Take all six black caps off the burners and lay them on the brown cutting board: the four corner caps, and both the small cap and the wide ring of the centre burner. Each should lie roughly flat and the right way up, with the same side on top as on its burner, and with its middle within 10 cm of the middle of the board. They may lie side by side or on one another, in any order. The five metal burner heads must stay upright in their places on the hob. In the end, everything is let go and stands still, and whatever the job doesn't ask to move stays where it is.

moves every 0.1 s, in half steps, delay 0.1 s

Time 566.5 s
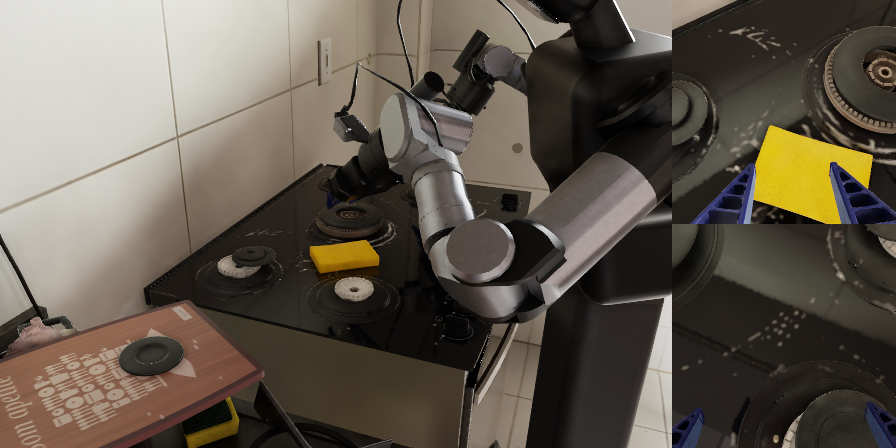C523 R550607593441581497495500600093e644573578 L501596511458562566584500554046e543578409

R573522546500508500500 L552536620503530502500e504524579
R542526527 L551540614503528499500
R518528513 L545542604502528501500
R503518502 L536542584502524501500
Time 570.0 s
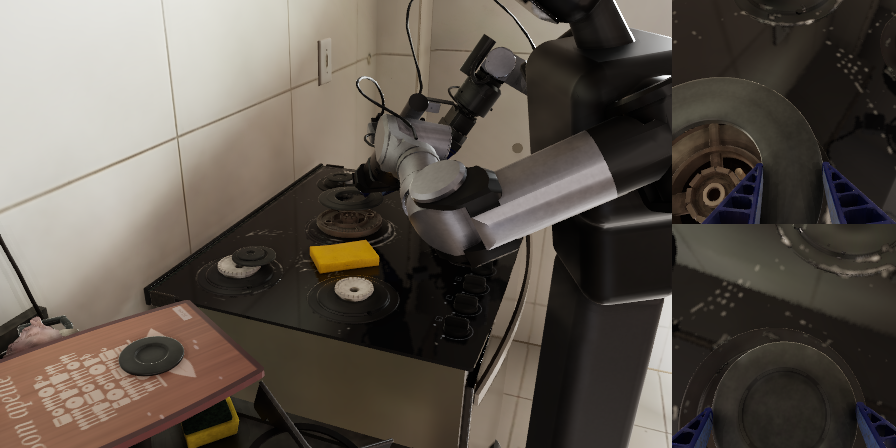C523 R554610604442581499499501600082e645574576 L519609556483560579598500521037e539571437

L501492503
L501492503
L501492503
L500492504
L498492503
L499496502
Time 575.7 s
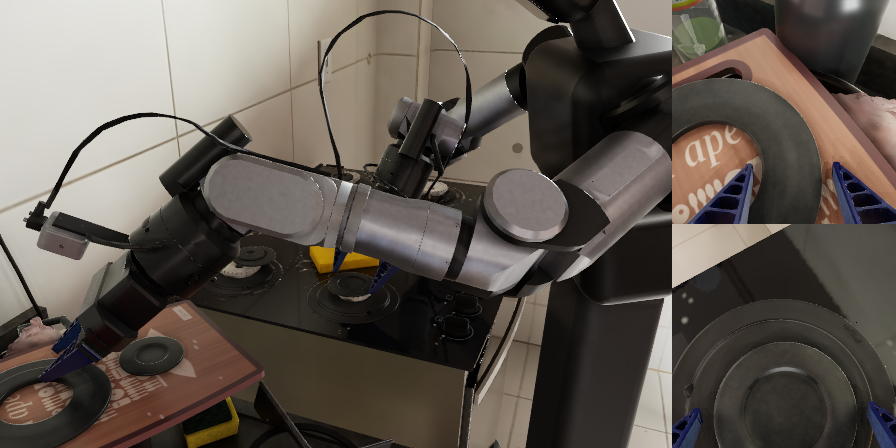C523 R505620477454581464438500579095e552579560 L423591382420558485482500598049e542557389

hold
R501480503 L502480504
R500462504 L503460507
R495444544499506502500 L514442546499510502500
R495440586499512502500 L530440583501518503500
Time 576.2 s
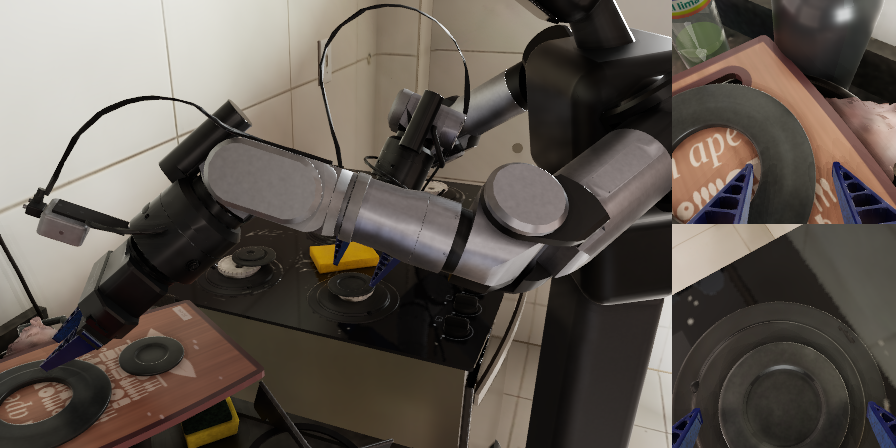C523 R505616479454581464439500579095e552576562 L424586384421559486483500598049e542555388

R495454618499518502485 L539458614501522503540
R499470627500520500485e553460599 L545476623501522503540
R499484634500520500491e568458601 L549490629499524502531
R497486633499518502500 L550498630499526502512
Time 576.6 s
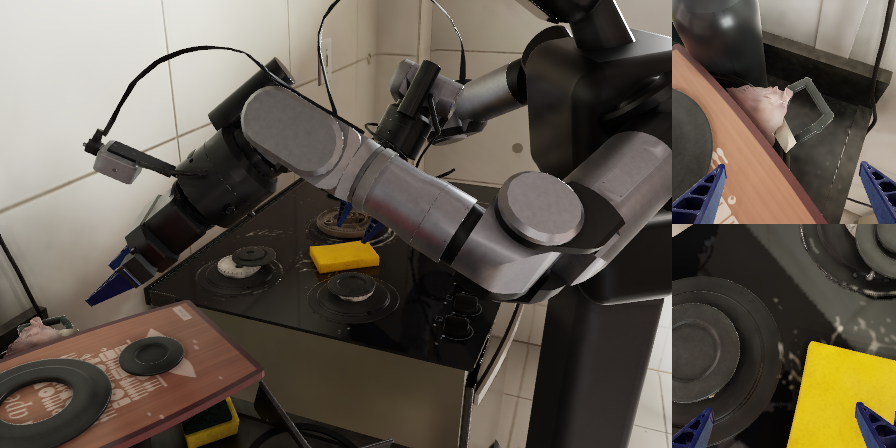C523 R504608503450581470449500586081e559569578 L432578407419558498497500600085e544557386

R501494635498520499500 L549506632499526502500e501534517
R501494635500520500500 L549510632499524502500e496536526
R502496637500520500500 L549514632501524503500
R504498638500520500500 L549518629501524503500
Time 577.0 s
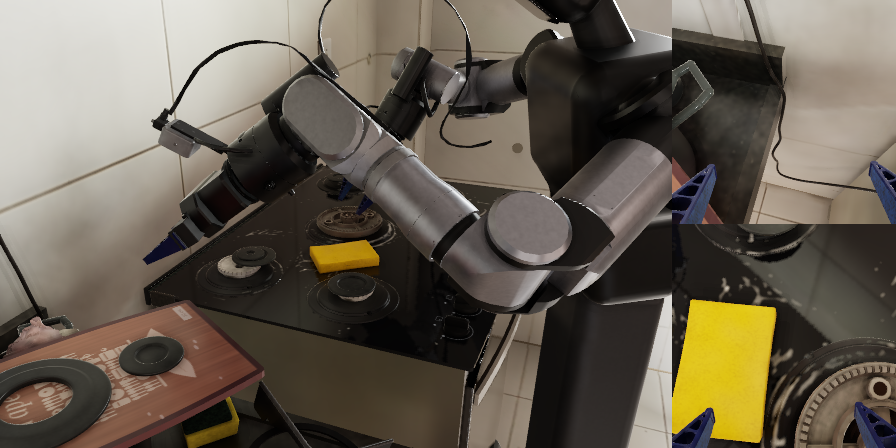C523 R504606531446581477461500592081e578560595 L442579434419557512515500599092e544563389

R505500640500522500500e599462533 L550530628500524500500
R505500640500522500500e590474521 L548534626500526500500
R506500641498522499500 L547544624502526501500
R508500642500522500500 L547550621502524501500e505548547
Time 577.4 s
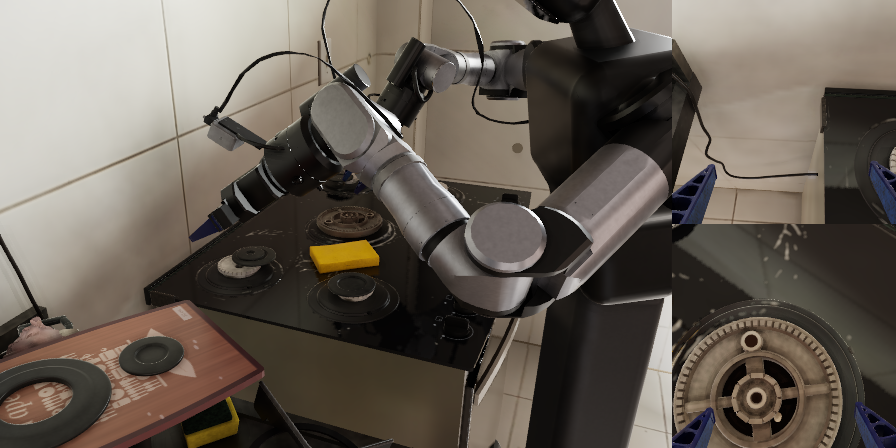C523 R505606559443581484473500596081e597552602 L451585460421556527532500595092e543569396

R511500642500522500500 L549562618500524500500e507550551
R510502639498522499500 L547566617502524501500
R511502642500522500500 L541570606500522500500
R512504640500522500500 L539572598500522500500
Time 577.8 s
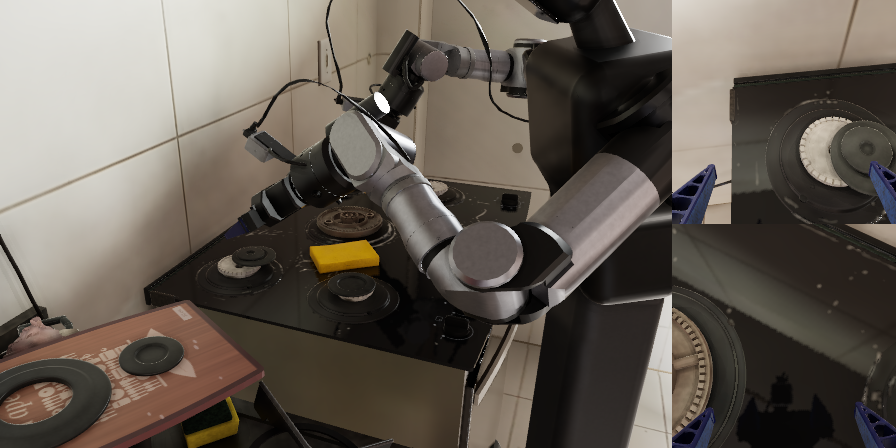C523 R507606587442581493487500599081e609552602 L460597485426554540548500588092e544577406

R514510632498522499500e515520495 L529568576500518500500
R514512625497520501500e505520496 L524566557501514498500
R509518601497516501500 L513552529501508498500
R504520584499514502500 L507544511500506500500
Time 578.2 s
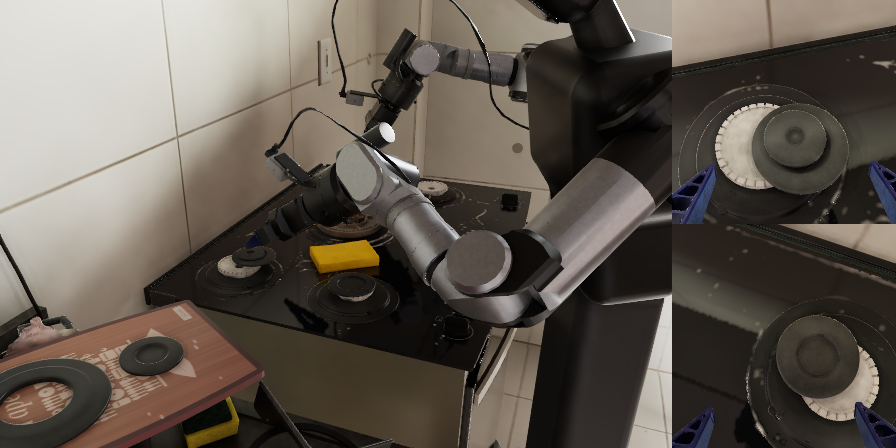C523 R510608613442581500500500600081e612555601 L466609500432554549559500581092e546583412

R503528546500510500500 L500524500
R502534520498508499500 L501512498e508510507
R500520504 Le505508508
R499506502
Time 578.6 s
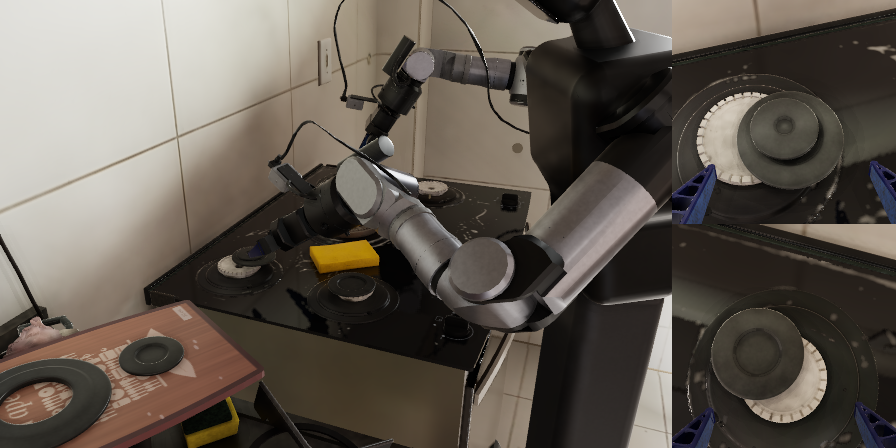C523 R510613622442581504507500600081e611556601 L467613501433554551561501579092e548585412

hold
hold
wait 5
R484502492 L489504510
R466504487 L477510519
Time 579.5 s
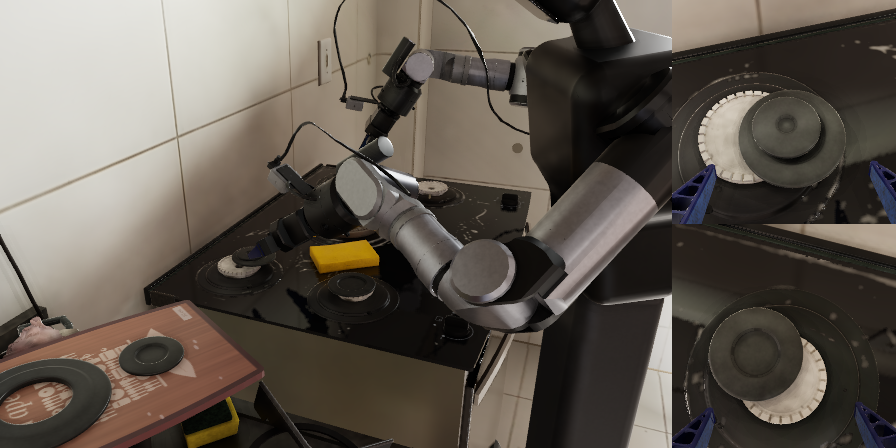C523 R510614622442581504507501600081e610557601 L466614501433554550560500580092e548585413

R453510481 L470512526
R451520480 L470518526
R467530485 L478522522
R484534492 L485522514
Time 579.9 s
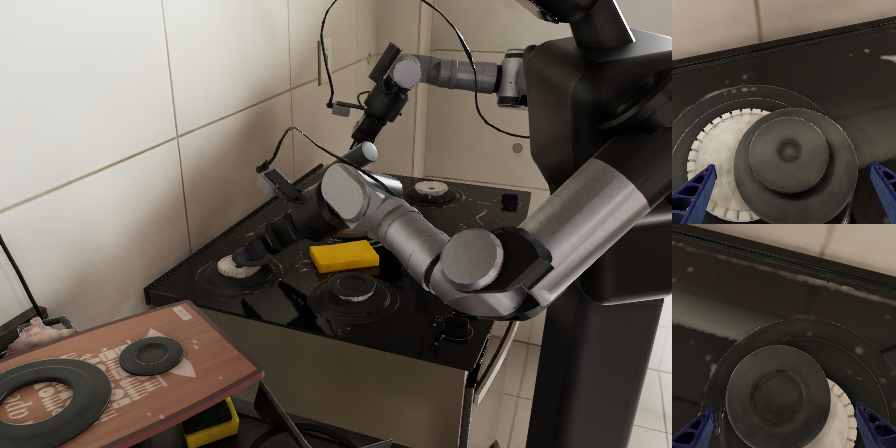C523 R501617618442581504507500600081e603558601 L460617505433554550560500580092e546584418

R497530498 L493518508
R498518499 L499512506
R499508502 L501506505
L502504504
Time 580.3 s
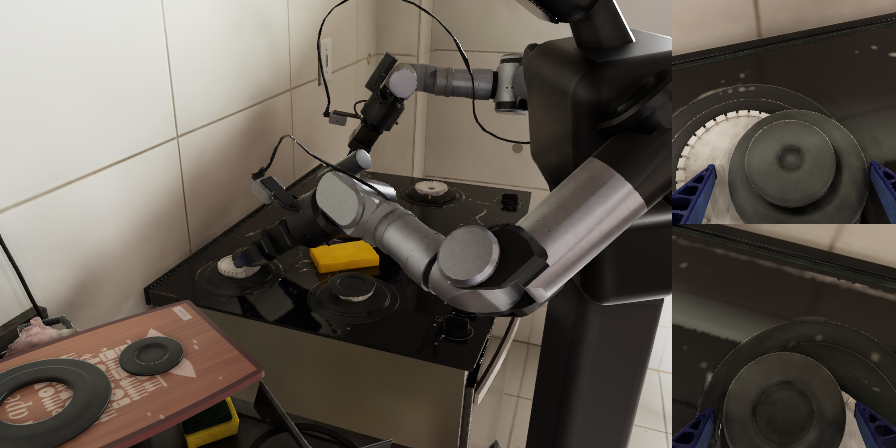C523 R500622618442581504507501600081e601560600 L459620506432554550560500580092e546584420

R500502500500498500477 L502502504500500500478
R501502498500498500477 L502500504500500500478
R501502498500500500487 L503500502500500500486e495494497
R501500498500500500490 L502500501500500500488
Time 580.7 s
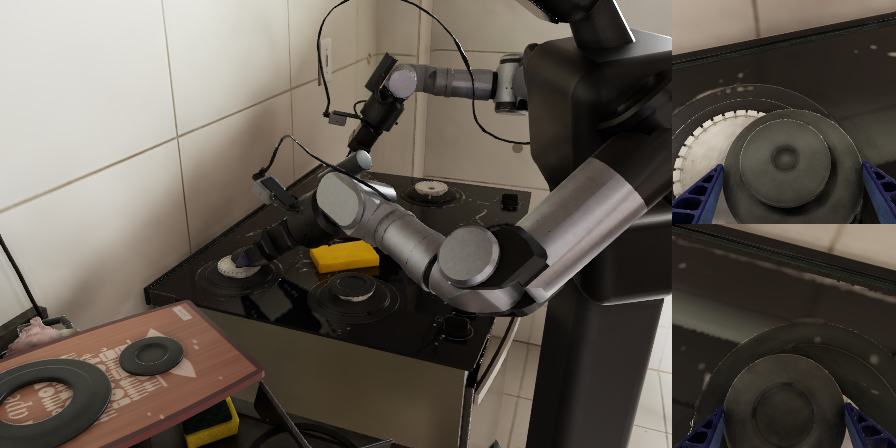C523 R500622618441581504507500600069e601560600 L459621506432554550560500580083e546584420

R503502499500500500490 L502502501498502499488
R502502501500500500490 L500500500498500499488
R502488501 L499488497
R502474501 L500474500
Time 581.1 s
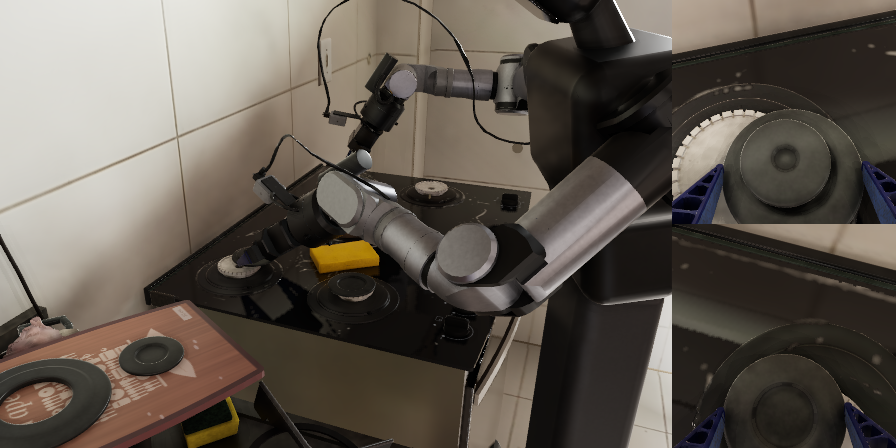C523 R500622618441581504507500600069e602560600 L459621506433555550560500580083e545583420

R499452502 L499452502
R497440501 L496434502
R497446501 L493440503
R497458501 L495452504
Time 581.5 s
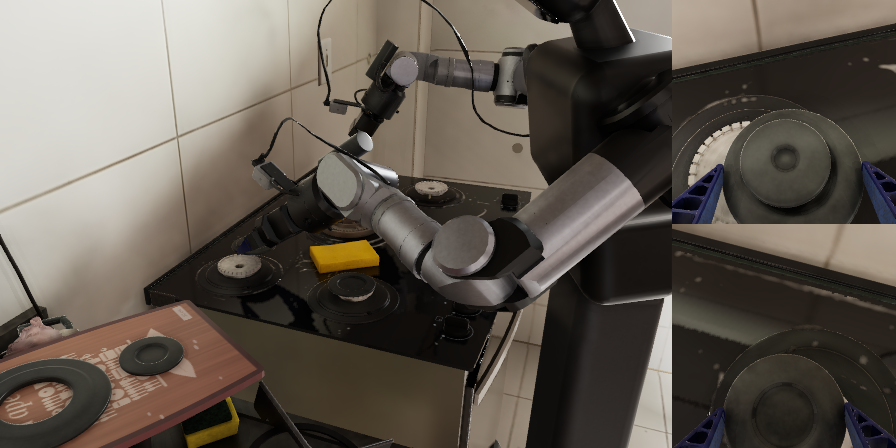C523 R500613618442581503507501600069e602556601 L460613506433555549560501580083e543581419

R499478502 L499472502
R497490501 L497482501
L497490501
R498496499 L497492501
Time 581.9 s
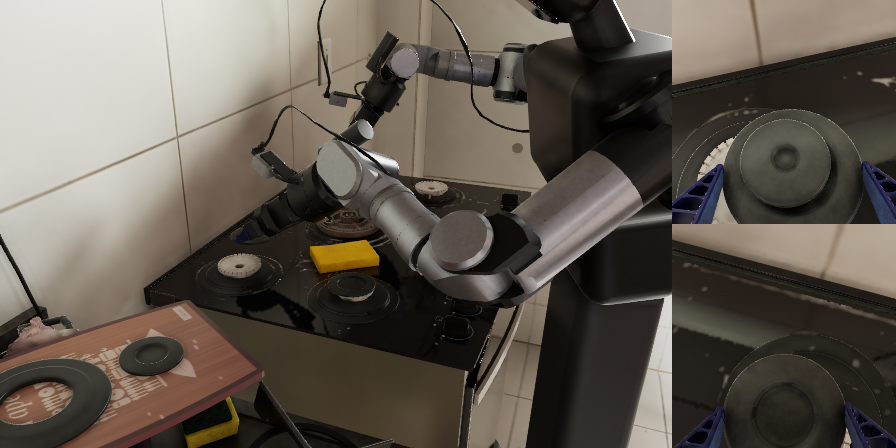C523 R500610618442581504507501600069e602554602 L460609506433555550560501580083e542579419

R498496499 L497492501
R500496500 L497492501
R499496502 L499492502
L499494502
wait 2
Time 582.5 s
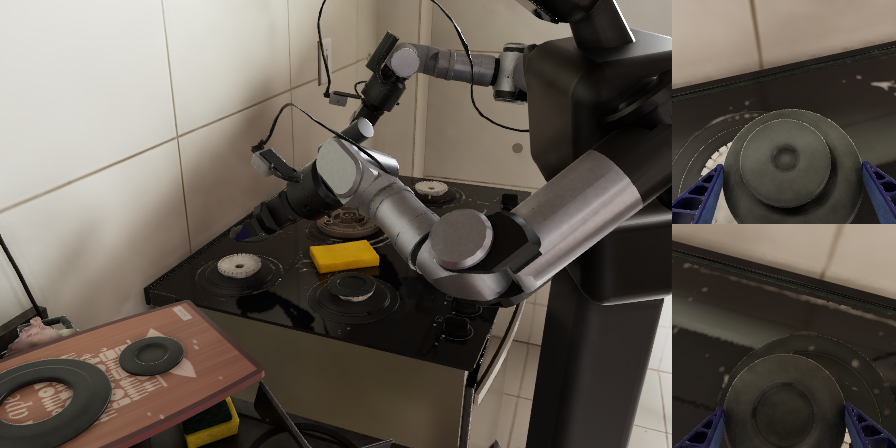C523 R500610618442581504507500600069e602554602 L459608506433555550560501580083e542579419

hold
R500498481500498500490 L496490484
R501498463500496500490 L492482467500496500490
R503498429502488501490 L482462436500488500490
R505498403500484500490 L480450416502484501490
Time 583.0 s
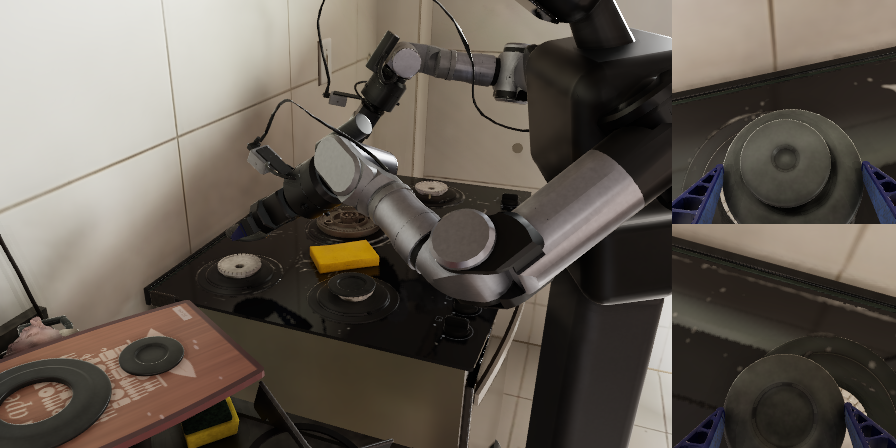C523 R500609612441581502504500600069e602554602 L458605501432555548558500582083e542578416

R506496380500482500490 L474438396502480501490
R508496374501480498490 L476438392500478500490
R509500368501478498490 L472438388500478500490
R505496370502478501490 L473442389500480500490e506484459
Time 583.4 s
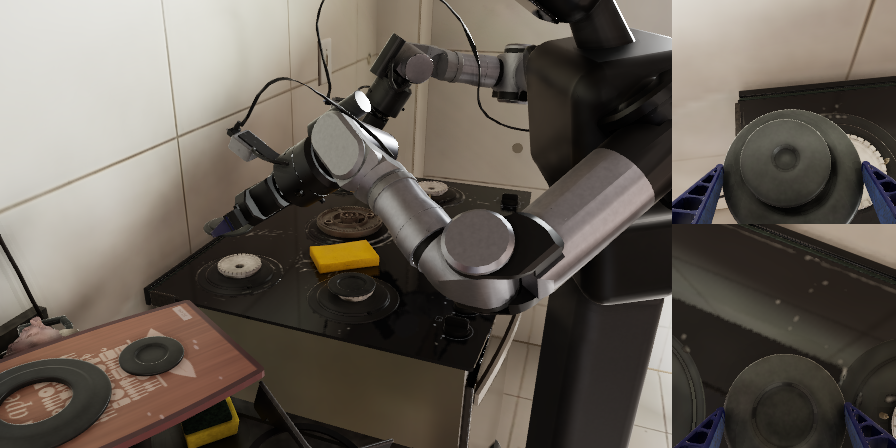C523 R501608589442581495492501600069e602555602 L453593480425555538545500589083e542574405

R505496370500478500490 L470446382500478500490e507486460
R505496370500478500490e456518492 L471454380500478500490
R504494369502480501490e446524489 L470462375500478500490
R504496365500480500490 L472468376500478500490
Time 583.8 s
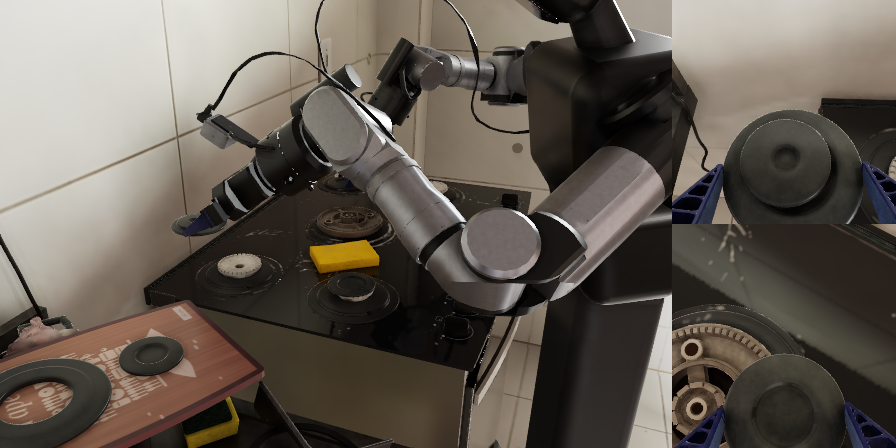C523 R502607563443581487479500598069e595556601 L446582456420554526531500595083e543569397

R506496366500478500490 L469478372500478500490
R506498366499478502490 L469482372500478500490
R506498366499478502490 L469490369500478500490
R506498366500478500490 L469494369500478500490
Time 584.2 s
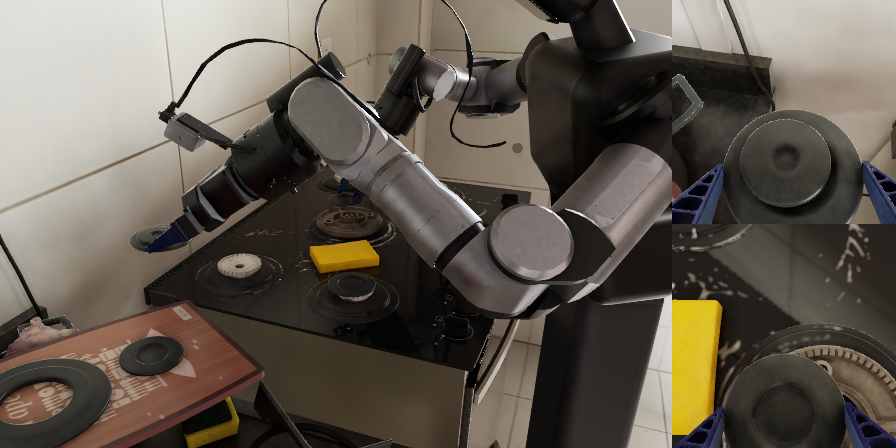C523 R503606536445581479465500594069e580562595 L440576430417554513516500599083e545565389

R505498368500478500490 L470502368499478497490e510494483
R505498368500478500490 L470504368499478497490e504494489
R506504369500478500490 L470508368501476498490
R505506370499480502490 L470510368500476500490
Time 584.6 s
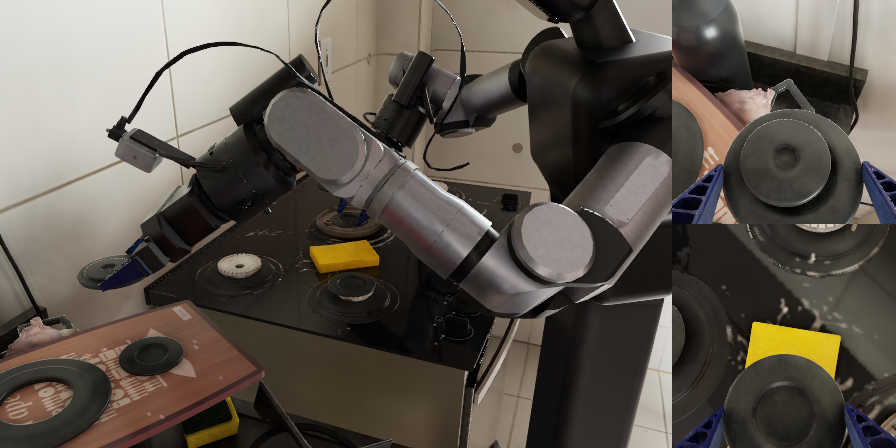C523 R504606509449581471452500588069e563569582 L433576403416554500501500600083e547562385

R506514378500482500490 L470514375500478500490
R505520386500482500490 L471520380500480500490
R503532409500486500490 L478532401500484500490
R505540426500490500490e478506454 L484540418501488498490
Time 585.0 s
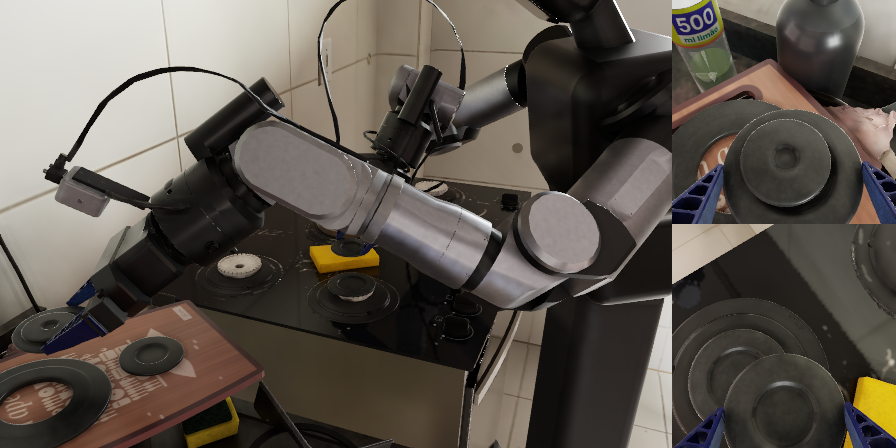C523 R504609485452581465441501581069e552573566 L427579379417554488486500599083e546560384

R505544456e491506476 L489546452501494498490
R502544478 L494546478
R502536492 L499538495
R505524496 L502530497
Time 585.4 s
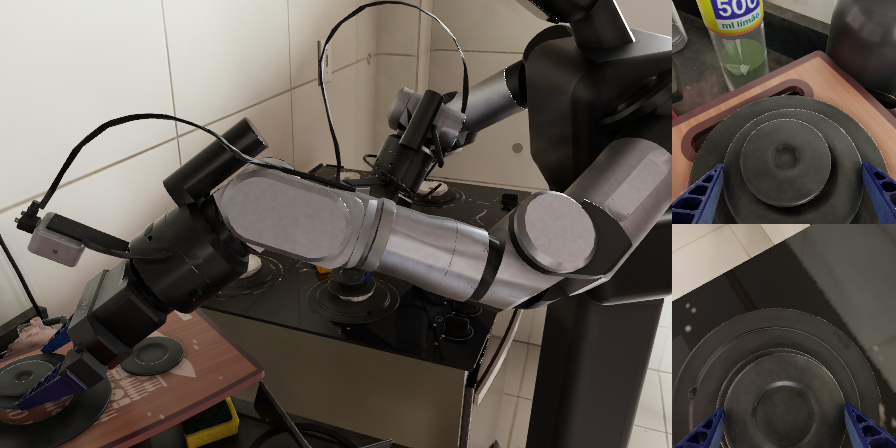C523 R504617478453581464439500579069e550575561 L425586370417554485482500598083e546560385

R501510498 L502514501
R501506498 L503510499
R502504497 L500506500
R504502498 L500504500
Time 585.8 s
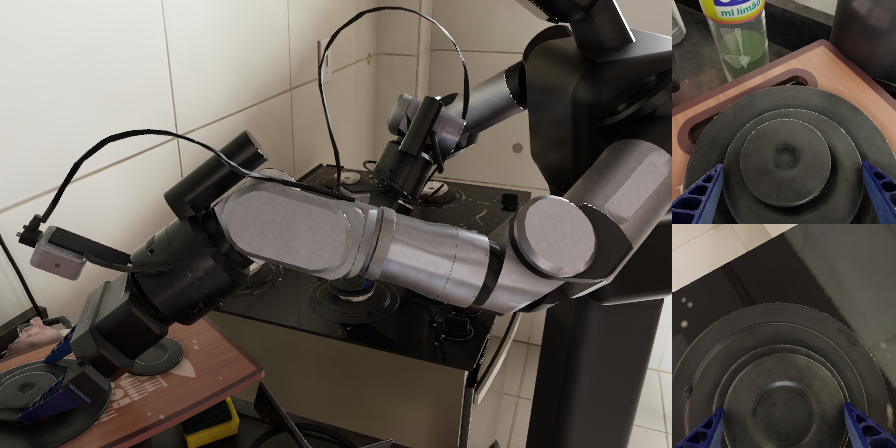C523 R505619478454581464439500579069e551576561 L425589370417554485482500598083e546561385

R504502498 L502504501
hold
L500504500
L501504498
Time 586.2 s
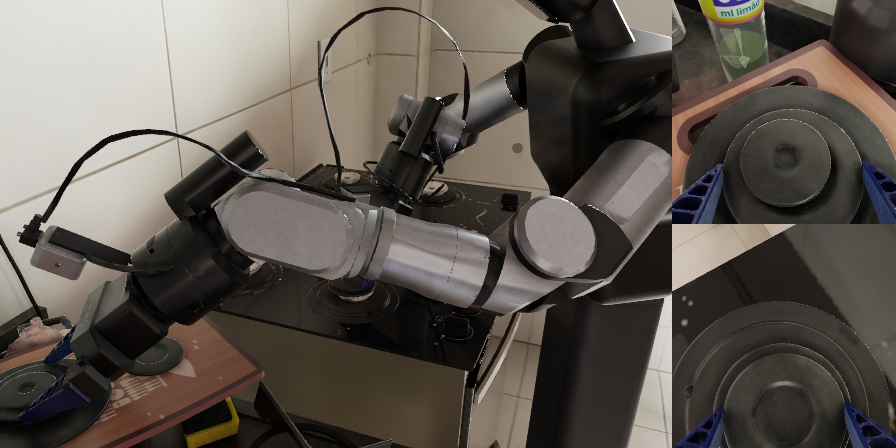C523 R505619478454581464439500579069e551576561 L425589370417554485482500598083e546561385

hold
hold
hold
R500500500500500500515 L500500500500500500514
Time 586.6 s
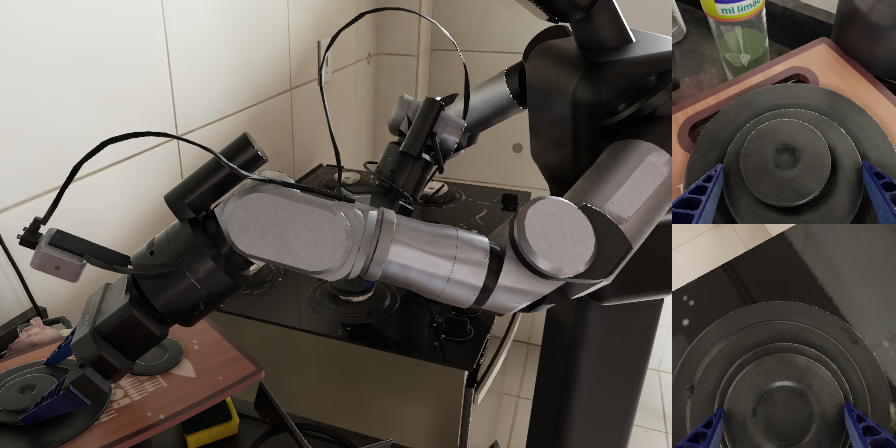C523 R505619477454581463439500579069e551576561 L425589369417554485482500598083e546561385

R500500500500500500515 L500500500500500500513
R500500500500500500511 L500500500500500500510
hold
hold
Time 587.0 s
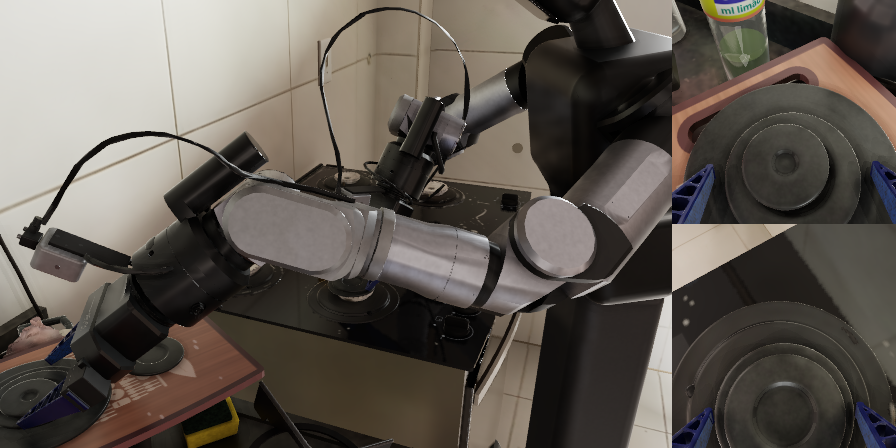C523 R505619477454581463439500579082e551576561 L425589369417554485482500598094e546561385

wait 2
R499478502 L501482503
R500456504 L500462504
R490428540501506503500 L503444546501506498500
R485418575501512503500 L505442585500514496500
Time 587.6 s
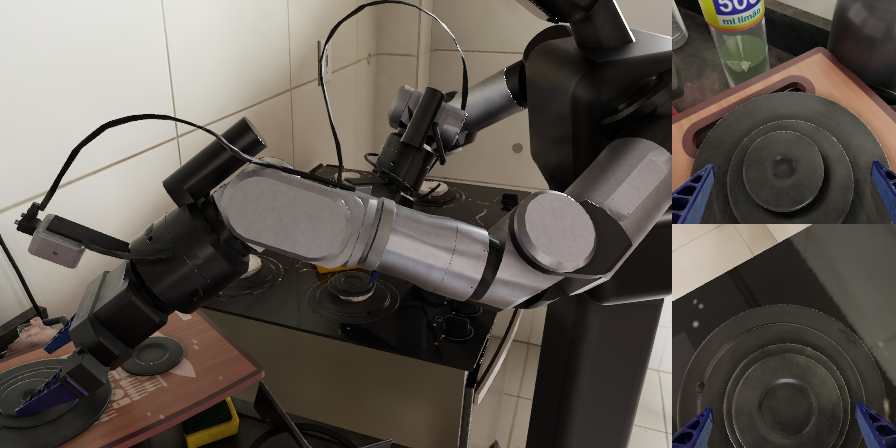C523 R506614479454581464439501579082e550574562 L426585371418555486483500598095e546559385

R480426607500518504500 L506456618499520497500
R481442621497518505500 L511474630500522496500
R485460633498518503500e563452605 L513490638500524493500
R487462634498518503500e573448600 L510490636500522496500
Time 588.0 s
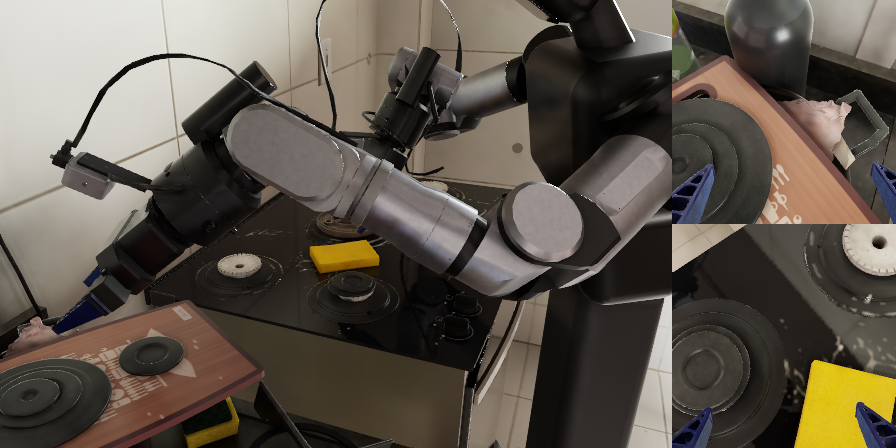C523 R502601501449580469448501586082e556566577 L428578394419558497496500600095e543558388

R491466637500520504500 L516498638500522496500
R493468636500520504500 L524504635500522493500
R500472637499518502500 L539508630500524493500
R500472640499520502500 L551512626499524495500
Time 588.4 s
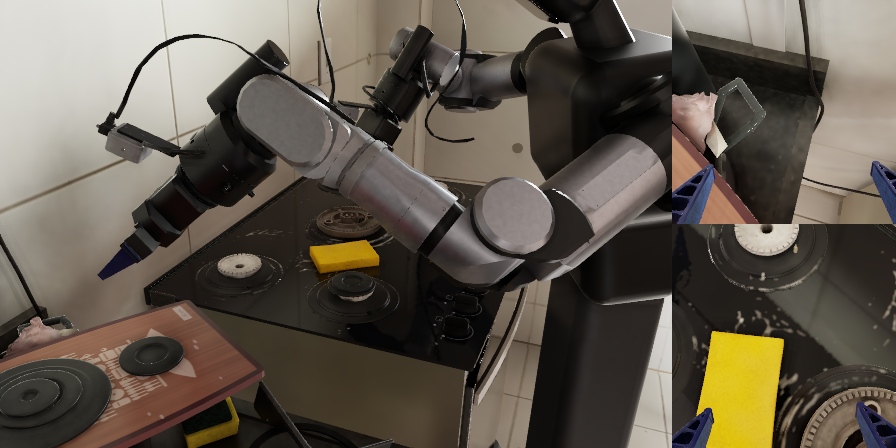C523 R501595528443578475460500591082e573556594 L432578422422562510512500599095e540560394

R502478637501520503500 L568522613499522495500
R506484630500518504500 L581532607497522493500
R507498609499516502500e575514510 L593536590497522493500e518546506
R506510592500514500500e553532501 L602540582499524495500e522550502
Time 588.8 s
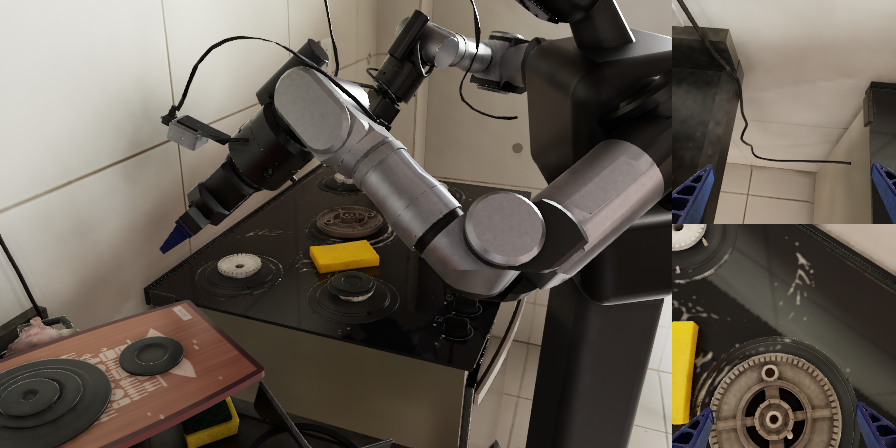C523 R502591554439577481471500596082e593549602 L446582445427565521528500596095e541565396

R503522553499510502500 L608542565499522495500
R502530527499508502500 L616544555497522493500
R501520505 L619546550497522493500
R502506501 L618546547497522493500
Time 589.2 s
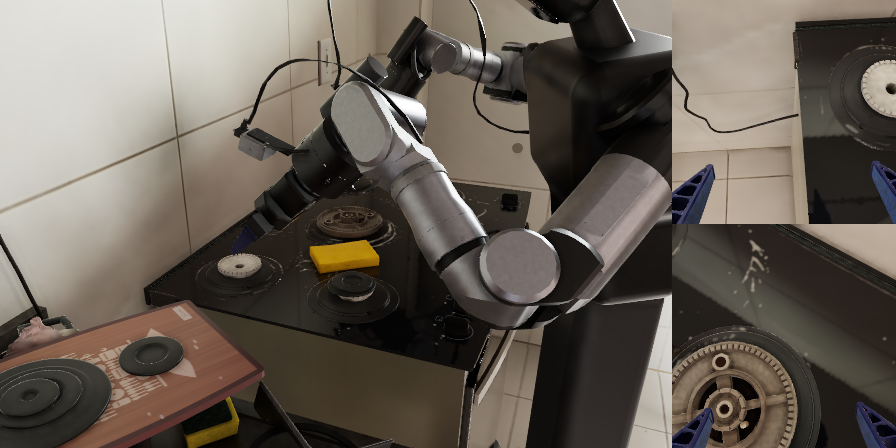C523 R503595564437576485477500597082e600554602 L469591458434568531543500590095e547574394

L619548546497522493500
L619550546497522493500
L612552543496522495500
L604552541496520495500e528518484
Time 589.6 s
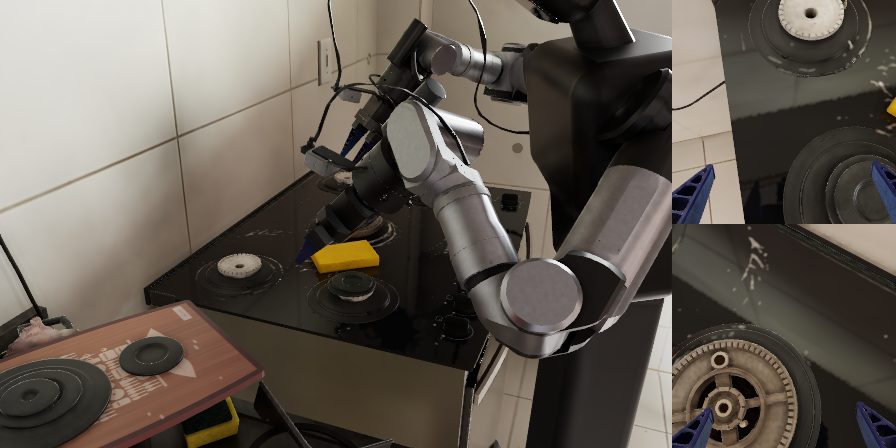C523 R503596564437576485477500597082e600554602 L493600468442572539556500583095e554581392

L585552532499516495500e526512483
L566548523498516496500
L537544513497510498500
L516538505
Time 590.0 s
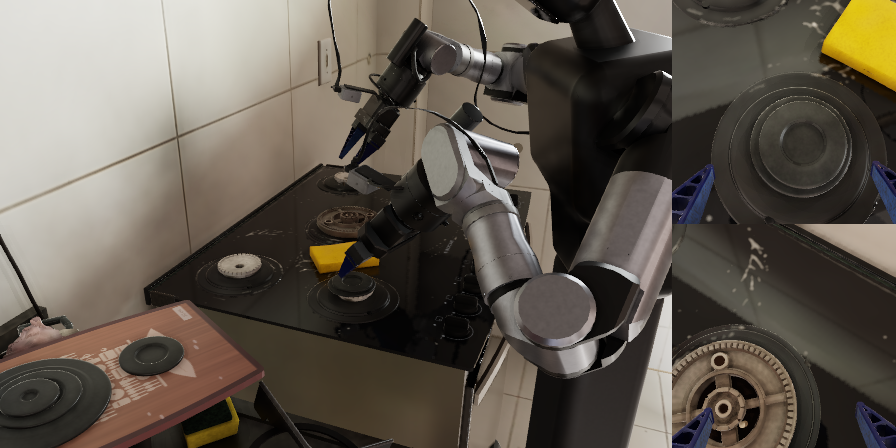C523 R503595564437576485477500597082e600554602 L508610474449574544566500575095e560585389

L506522501
L503508499
hold
hold
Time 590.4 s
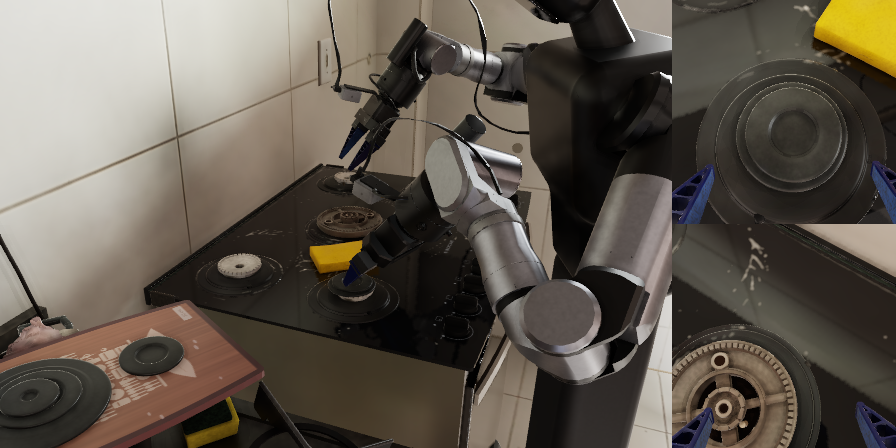C523 R503595564437576485477500597082e600554602 L510614474450574544566500575095e562586389

L487510511
L475518522
L476528525
L479532520
L489528510
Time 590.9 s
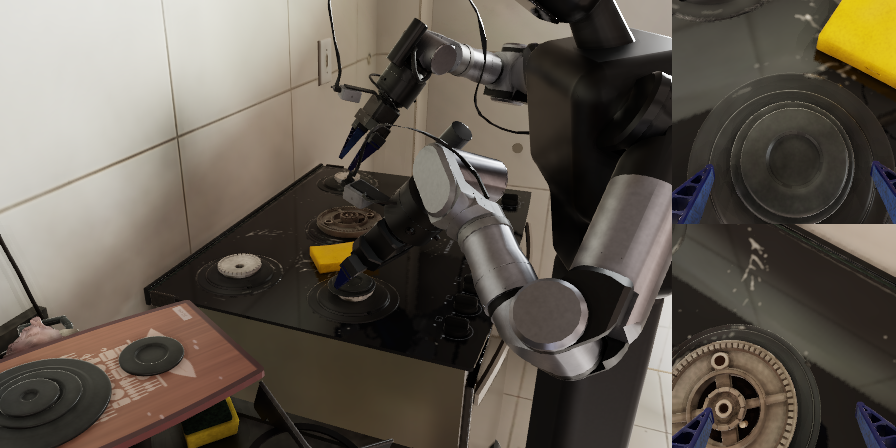C523 R503595564437576485477500597082e600554602 L506618478449574545566500575095e561588392

L496522502
L500514500
L500506500
L500500500501502498475
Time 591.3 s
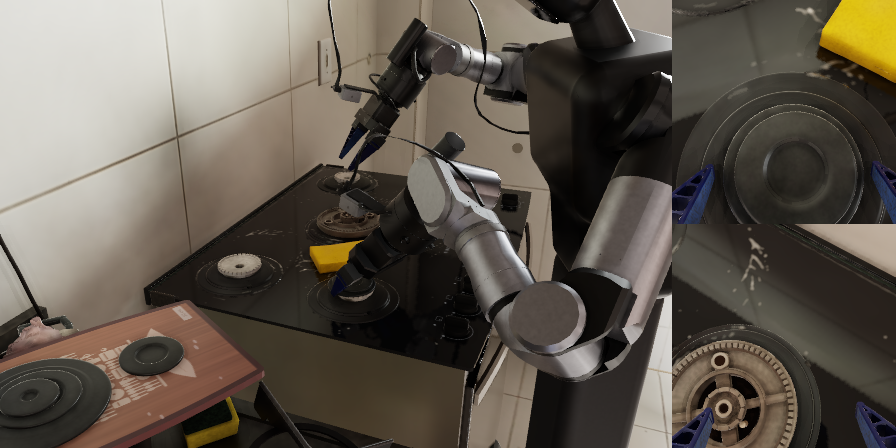C523 R503595564437576485477500597082e600554602 L505621479449574544566500575095e561589393

L500500500501502498475
L496500495500500500485
L497500498499498502489
L498500499500498500489
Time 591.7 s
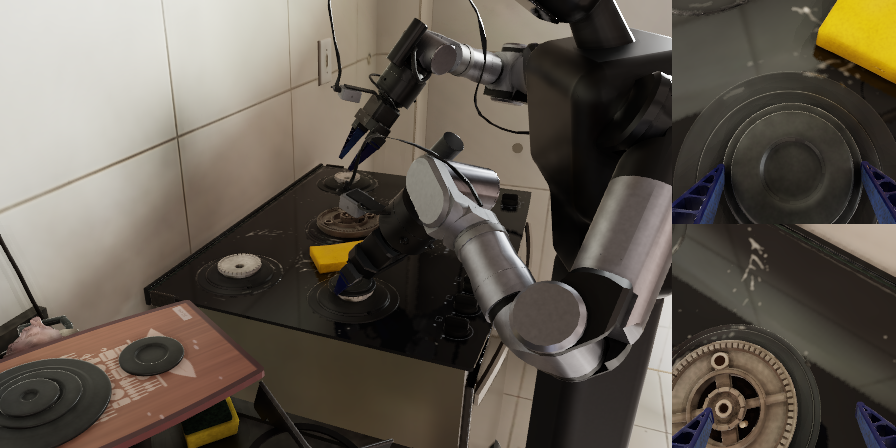C523 R503595564437576485477500597082e600554602 L505621479450574545567500574081e561589393

L503500502501500498489
L502488501
L500474500
L497452501
